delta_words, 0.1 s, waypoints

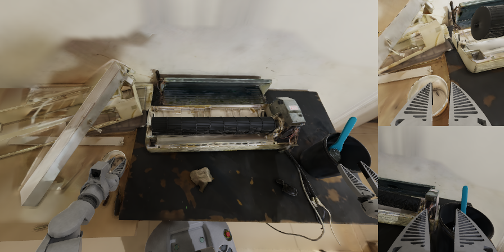R 626 556 149, -7 24 97, 99 -13 10, 63. L -298 721 210, 1 66 75, 99 12 -12, 41. Base. Camera 798, 3 87 49, 100 -4 0

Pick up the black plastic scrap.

R left 28 down 56 near 45 tipnear 12 ccw 21 tipright 4 open 1 L left 1 tipaway 0 open 1 B500500500
